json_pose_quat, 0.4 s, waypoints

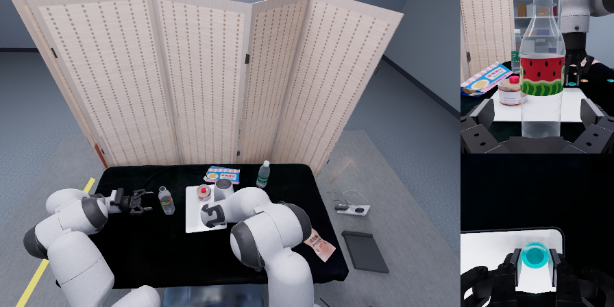R 501 -17 44, -2 1 -100, -99 -12 1, 27. L 545 362 122, 20 -98 -3, -98 -20 0, 85. Camera -60 -49 1156, 69 1 -72, 5 -100 4
{"right": {"position": [0.501, -0.017, 0.044], "rotation": [0.001, 0.749, -0.662, -0.010], "gripper": 0.027}, "left": {"position": [0.545, 0.362, 0.122], "rotation": [0.442, 0.554, -0.454, 0.540], "gripper": 0.085}}

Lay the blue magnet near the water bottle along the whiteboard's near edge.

{"right": {"position": [0.493, -0.003, 0.041], "rotation": [0.000, 0.752, -0.659, 0.000], "gripper": 0.012}}
